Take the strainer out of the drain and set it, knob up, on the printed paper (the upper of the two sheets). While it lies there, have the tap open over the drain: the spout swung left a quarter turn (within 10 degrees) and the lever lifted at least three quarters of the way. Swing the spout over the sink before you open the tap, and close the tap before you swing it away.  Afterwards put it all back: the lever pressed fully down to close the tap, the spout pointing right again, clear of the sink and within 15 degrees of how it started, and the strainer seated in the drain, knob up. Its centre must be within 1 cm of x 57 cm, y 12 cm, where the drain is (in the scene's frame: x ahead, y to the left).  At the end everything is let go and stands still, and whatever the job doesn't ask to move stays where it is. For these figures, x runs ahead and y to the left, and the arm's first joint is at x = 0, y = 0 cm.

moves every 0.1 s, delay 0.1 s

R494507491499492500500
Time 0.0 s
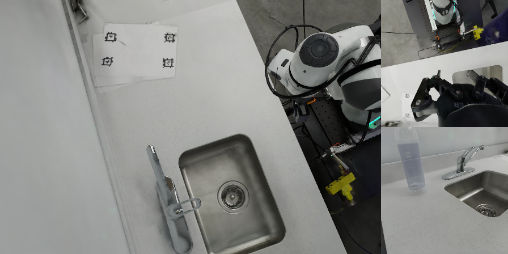C573 R577740346514599508512506401088e681654375

R489514481497485500500
R484520472496478500493
R481524468495475500493
R480526466495473500491
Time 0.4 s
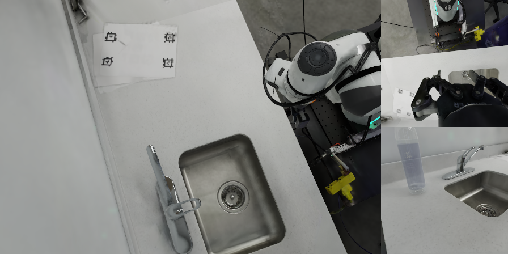C573 R575743342513599508526504403084e678654375

R479525466495473500500
R479524466494473500493
R479522465494473499500
R478521465494473499492
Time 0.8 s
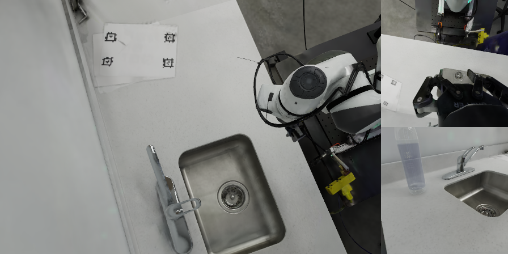C573 R570751333510599507550501414076e670652373

R477520464494473500500
R475520463495473500493
R475520463495473500500
R475521463495473500493
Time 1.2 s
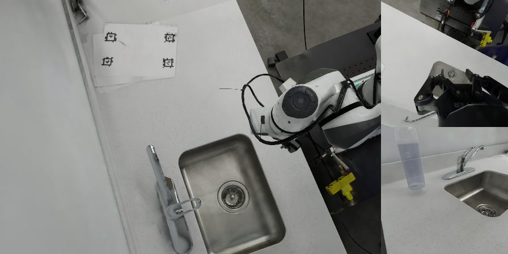C573 R565758324508600506572498430068e662652370

R475521462495473500500
R475521462495473500494
R474521462495473500500
R474521462496473500493
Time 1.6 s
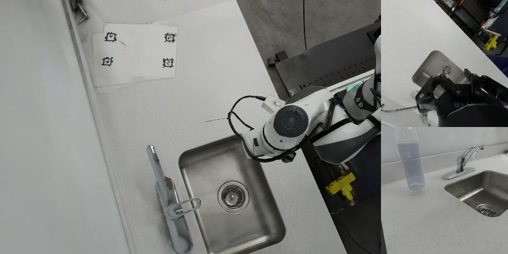C573 R559765315506600505588497452061e653653365

R475522461496473500500
R475525461496473501493
R476527461496473501500
R476530463496473501493
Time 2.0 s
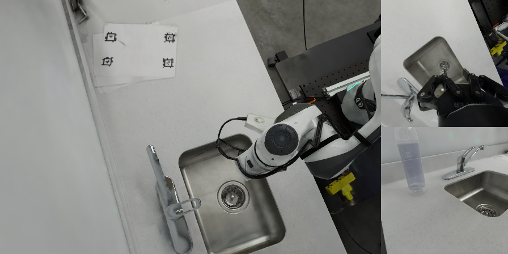C573 R554772306504600503597497477053e644655360

R477532465497473501500
R478534467497474501493
R479536469498475501500
R480539473498477501494
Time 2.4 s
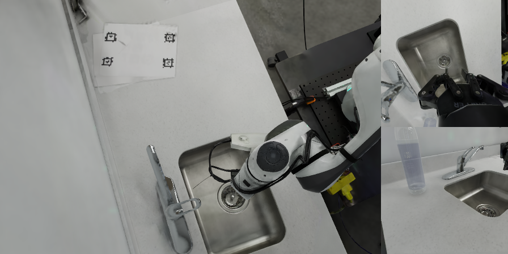C573 R549782297502600502600497503045e635659354

R481540476498478501500
R483529483499484501500
R485527486499486501500
R486524488499488502500
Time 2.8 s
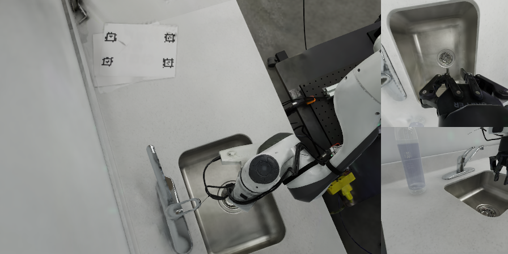C573 R547794292503600501598497522040e628663349

R487523489499489502500
R489517492500491502500
R489515494500493502494
R489512494500494502494
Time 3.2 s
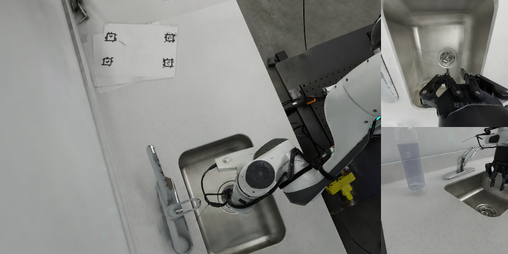C573 R546800290502600501595498530040e623666346

R490511495499494501495
R491510495499495501500
R491510495499495501500
R491509495499495501500
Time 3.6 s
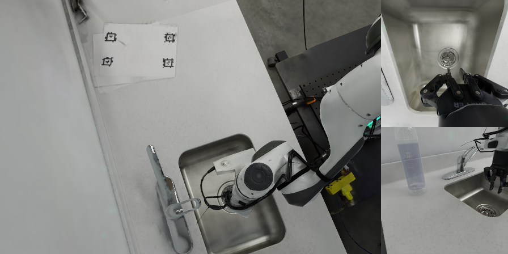C573 R545804290502600501594498534034e621668345

R491509495499495501500
R491508496499496502500
R491505496500497502500
R491503497500497502500
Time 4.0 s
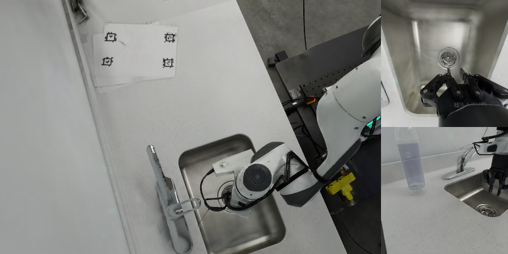C573 R545807289502600500593498536034e620669344

R492500497
R492499496
R492499496
R492499496
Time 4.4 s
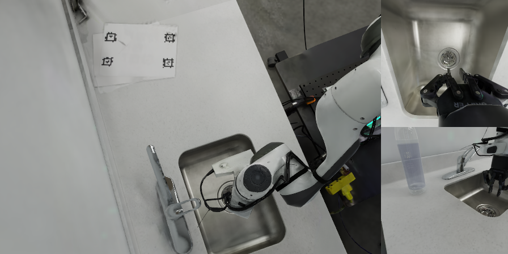C573 R545808289502600501593498537034e619670344

R493499497
R495500498
R497501499
hold
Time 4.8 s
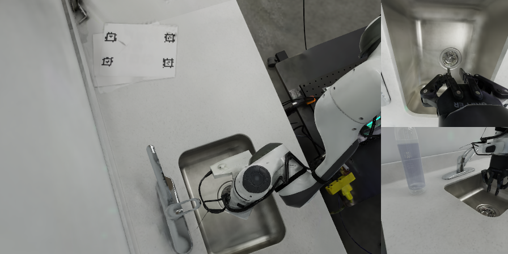C573 R543807288500600501592499538034e619670344

hold
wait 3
R500512501
R499526502
R498538503
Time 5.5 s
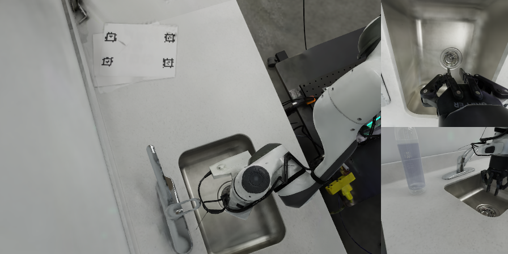C573 R543808288500600500592500539034e618671344

R497546504
R496549504
R495548503
R494547502
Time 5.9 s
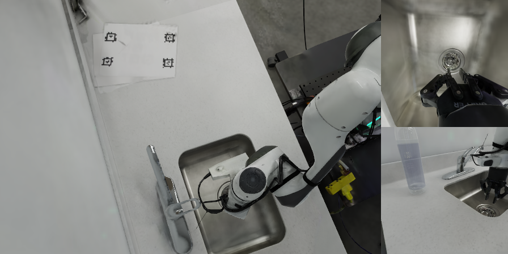C573 R543821289501600500592499539034e612677341

R494546502
R494539502
R494533501
R495525501
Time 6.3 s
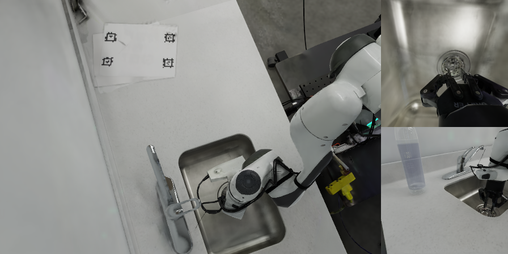C573 R543834289501600500592499539034e606684338

R495520501
R496516501
R496515501
R497513502
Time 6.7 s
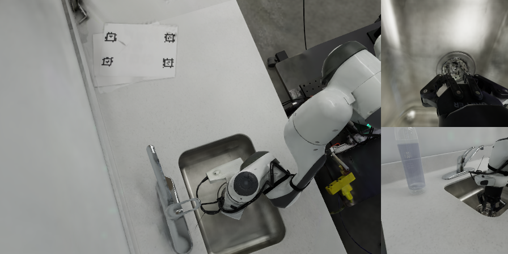C573 R542840289501600499592499540034e603689337

R497511503
R497507503501502501466
R497504503501502501466
R497502502501502501468
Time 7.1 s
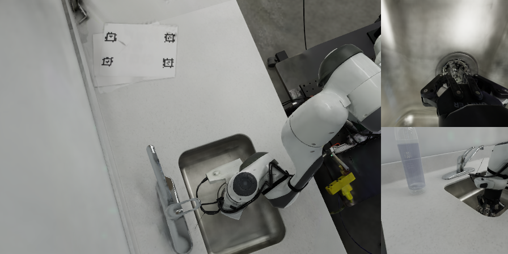C573 R542843289502600499592499540027e602691336

R497501502501502501477
R497500502501502501486
R497500502501502501488
R497500502501501501488
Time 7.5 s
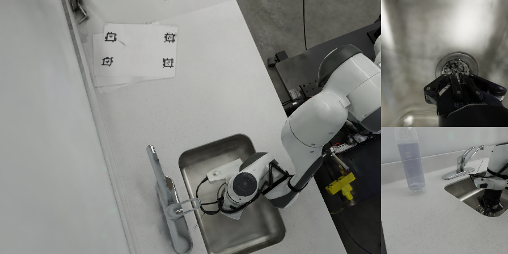C573 R543843289502600499592499539013e602691336

R497500502501501501488
R497500502
R497500502
R497500502
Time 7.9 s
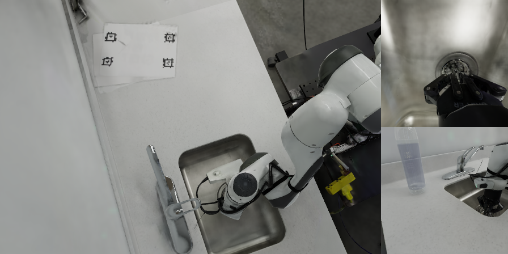C573 R543843289502600500592499538013e603690336

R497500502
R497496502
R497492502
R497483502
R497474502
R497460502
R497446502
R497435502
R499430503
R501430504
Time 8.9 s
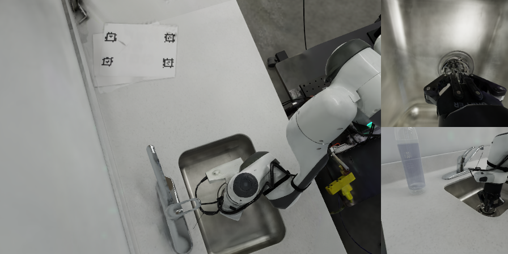C573 R540834289500600500592499538013e606685338

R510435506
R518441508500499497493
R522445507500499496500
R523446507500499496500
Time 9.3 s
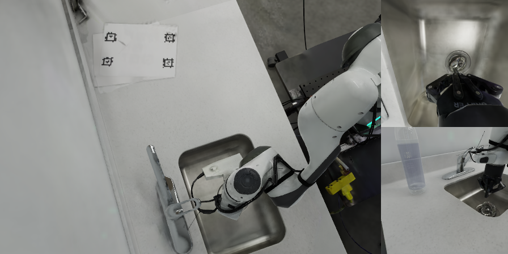C573 R536816288497600500593503538000e612677342

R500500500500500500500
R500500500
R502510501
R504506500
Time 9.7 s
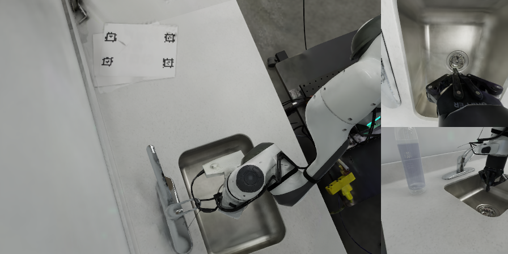C573 R535809289496600500593504537000e615673344

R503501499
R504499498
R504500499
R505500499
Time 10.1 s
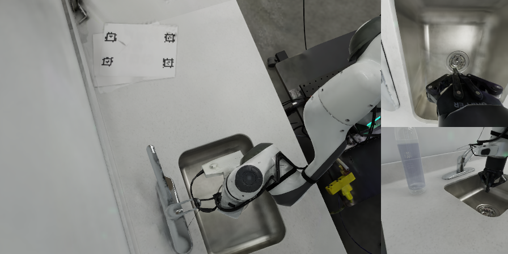C573 R535810289496600500593504537000e614674344

R505500499
R511511500500499498514
R517522501500499497514
R521533503500499496524
R522539503500499496515
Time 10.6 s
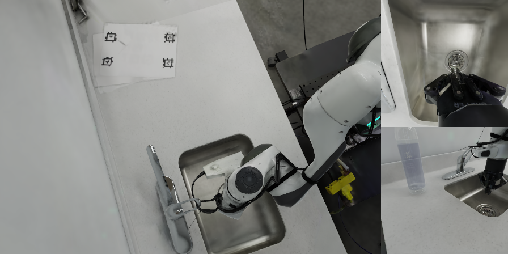C573 R537813288498600500593502538013e613675343

R516529503500499497512
R512527502500499498513
R509523501499500499507
R507522501499500500505
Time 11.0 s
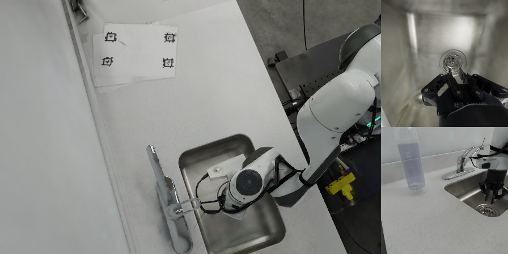C573 R542823289501600501592498539031e610678341

R506516501
R505515501
R504513501
R503512501
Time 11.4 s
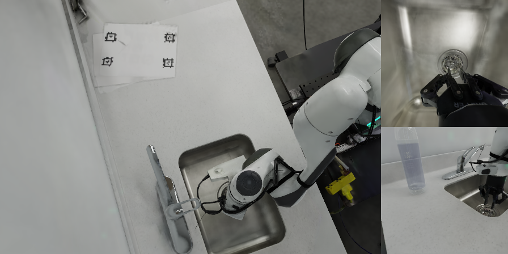C573 R543828289502600501592498539033e608681340

R502512501
R502511501
R501511501
R500511501
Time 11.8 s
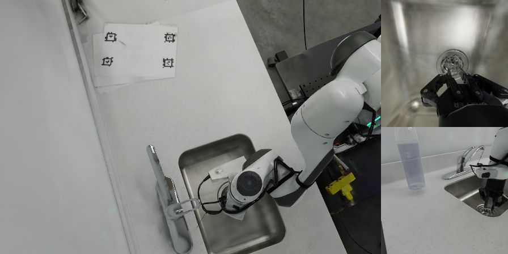C573 R544831289502600501592498539033e607683340

R499508501
R499506501
R498503501
R497501501
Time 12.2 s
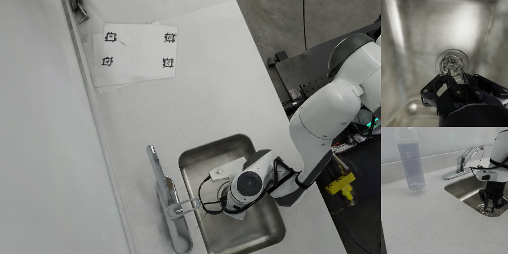C573 R544833289502600500592498539033e606684339

R497501501
R497501501
R498501501
hold
hold
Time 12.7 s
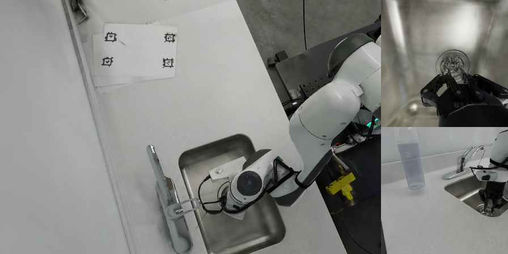C573 R544834289501600500592499538033e606684339

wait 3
R497506501
R495512502
R494512502
R496515501
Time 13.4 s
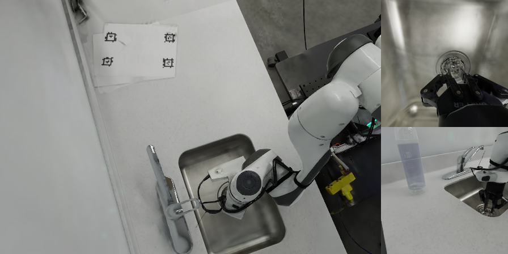C573 R543835290501600500592499538033e605685339

R497514499
R498512498
R499511498
R499510499
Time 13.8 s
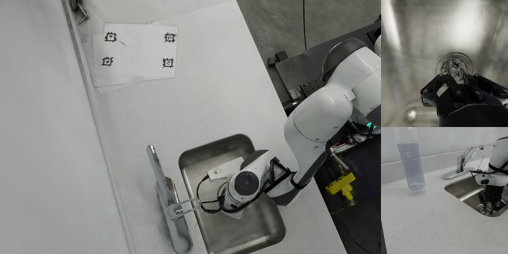C573 R543839290501600500592499538033e603688338

R499510499
R499509500
R499508500
R499505500
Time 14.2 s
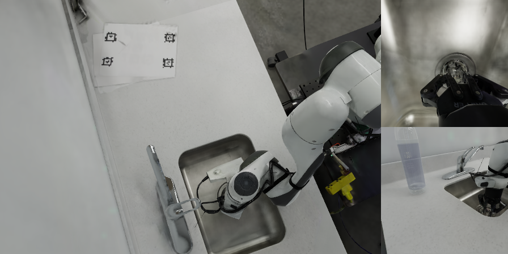C573 R543842290501600500592499538033e602690337

R499503499
hold
hold
R499500499500500500467
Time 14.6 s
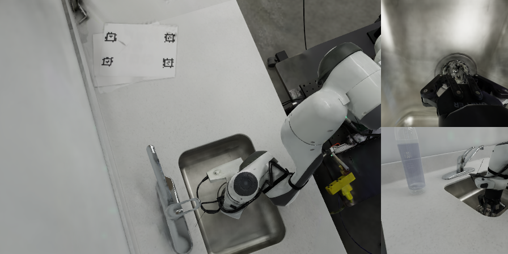C573 R543843290501600500592499538033e602691337

R500500500500500500467
R500500500500500499470
R500500500500500499479
R500500500500500499487
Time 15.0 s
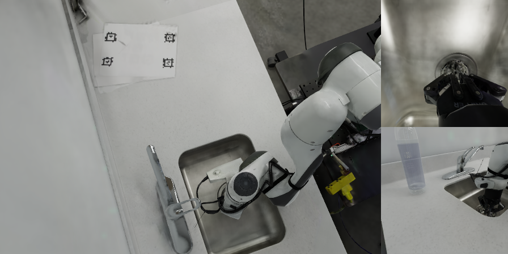C573 R543843290501600500592499538013e602691337

R500500500500500499488
R500500500500500499488
hold
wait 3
R501497500
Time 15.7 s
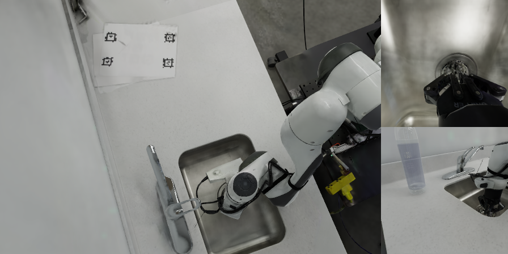C573 R542843290502600501592498538013e602691337

R501494500
R501487500
R501480499
R501469499
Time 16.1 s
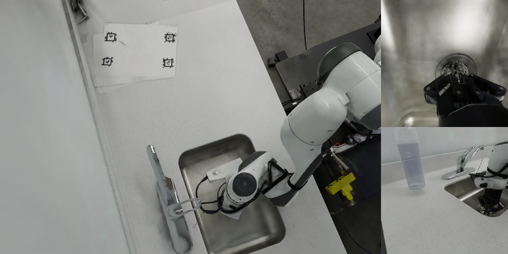C573 R542843290502600501592498538013e602690337

R501459499
R500449499
R501443500
R502440501
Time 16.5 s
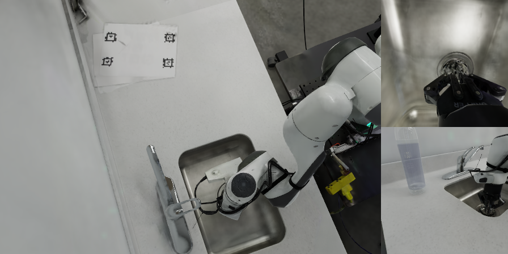C573 R541836290503600502592497538013e604686339

R505440502
R511443505
R515445507
R516447507
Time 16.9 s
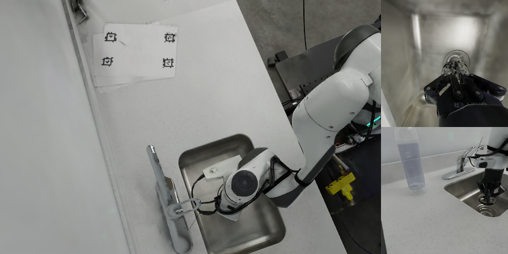C573 R538820288501600501593499538013e609679343

R516447507
R516447507
R516448507
R515448508
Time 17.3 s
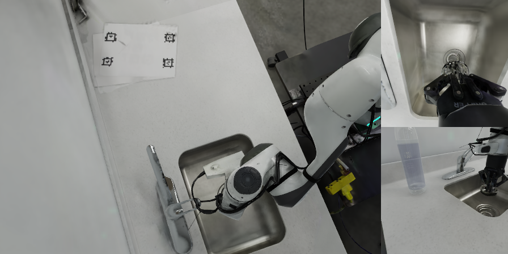C573 R538806288501600501593499538013e615672346

R514449509
R510452515
R506455521
R501459527
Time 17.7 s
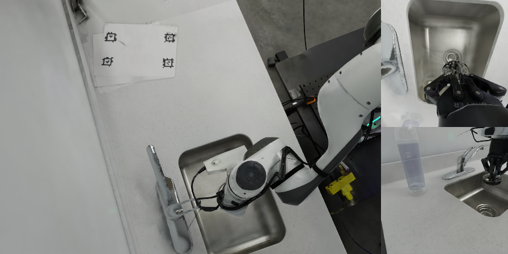C573 R538793290501600501593499538013e621667349

R498463531
R501474523
R505483514
R509491505
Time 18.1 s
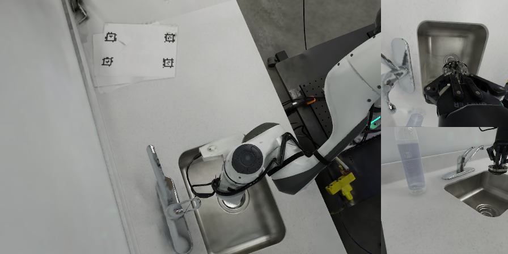C573 R535783297501600501593499537013e625663353

R511496501
R511497500
R511496500
R510496501
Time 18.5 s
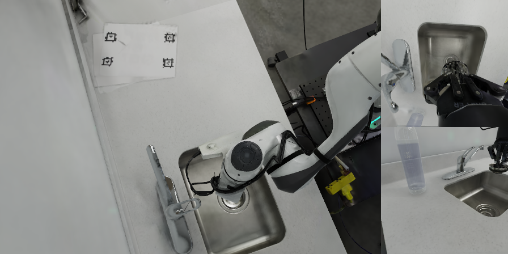C573 R535783298502600501593498538013e626663354

R508496501
R506497502
R504499501
hold
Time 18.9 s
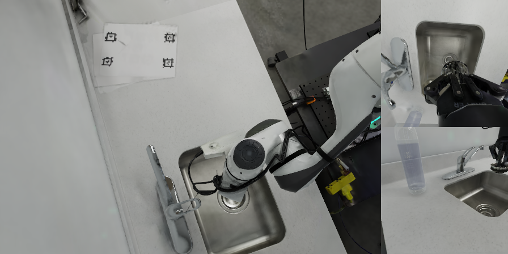C573 R537781298502600500592498539013e627662354

hold
R498501500
R497501499
R497501499
R497501499
R497501499
R497501499
R497501499
R497501499
R490501512
R482501524
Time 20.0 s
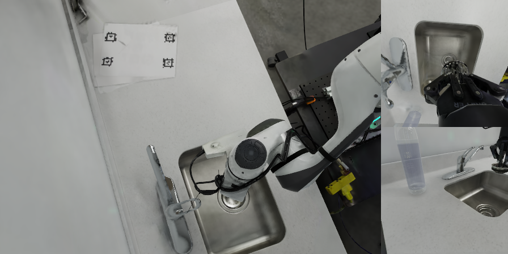C573 R538781298502600500592498539013e628662354

R476501535500500501490
R473501540
R472501541
R472501539500499501490
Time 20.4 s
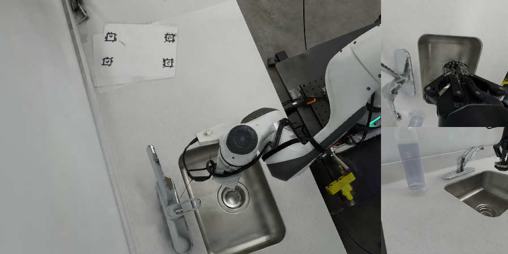C573 R532782309502600501592498538013e627662356

R472501538
R472501537
R471502537499499501490
R471502537
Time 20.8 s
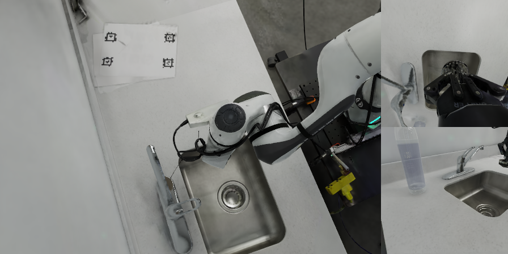C573 R525781321501600501592499538013e625662359

R470503537
R470503537500499501490
R470503537
R470503537
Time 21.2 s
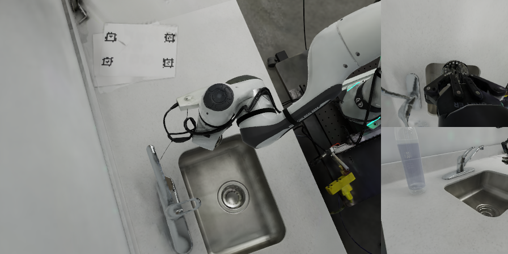C573 R518781334499600501592500538013e623663362

R470503537
R470503538
R470503538500500500490
R470503539
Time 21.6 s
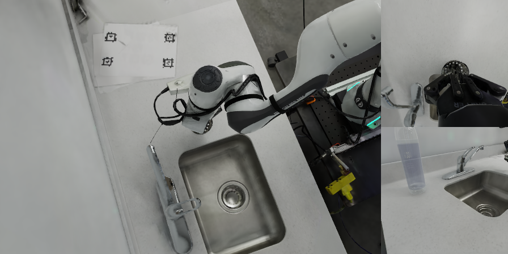C573 R510781346498600501592502538013e619665364

R471503539
R471503539
R472503538499499499490
R471502538
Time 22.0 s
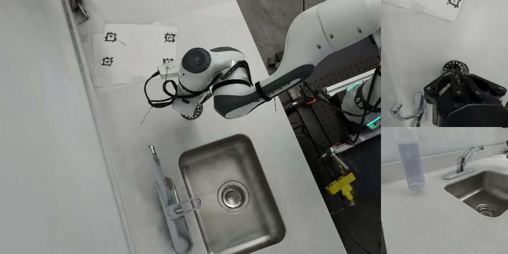C573 R502781358496600502592503538013e615668367

R472502538
R472502539
R471503539500499499490
R471503539
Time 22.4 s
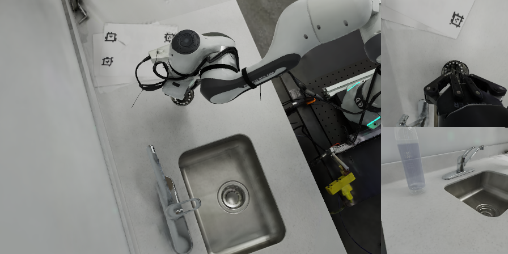C573 R495781371495600502592504538013e610671371

R471504539
R471504539
R470504540
R469504540
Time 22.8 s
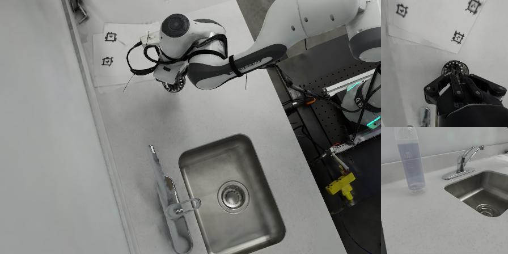C573 R488781383495600502592504539013e605676374

R469504540499500499490
R468504540
R469504540
R469504541
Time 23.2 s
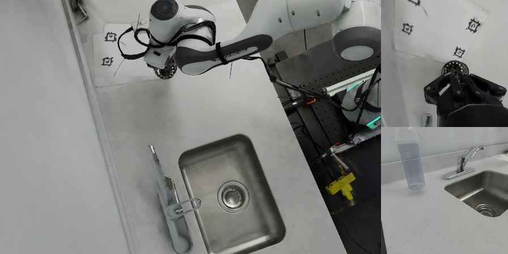C573 R481781395494600503592504538013e600682378

R468506541
R468508541499500500490
R469517538
R471524535
